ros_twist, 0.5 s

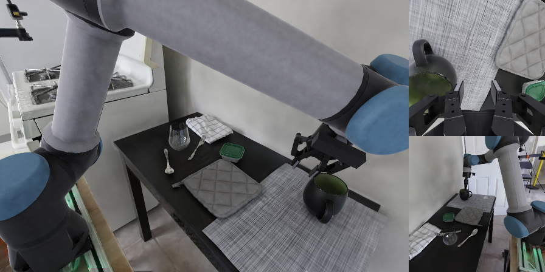R 577 -295 157, 5 30 -95, -37 89 26, 40. Camera 98 -436 509, 55 65 -53, 77 -64 2

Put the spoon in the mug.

twist: {linear: {x: -0.128, y: 0.240, z: -0.024}, angular: {x: 0.19, y: 0.36, z: -1.34}}
gripper: {position: 0.030}
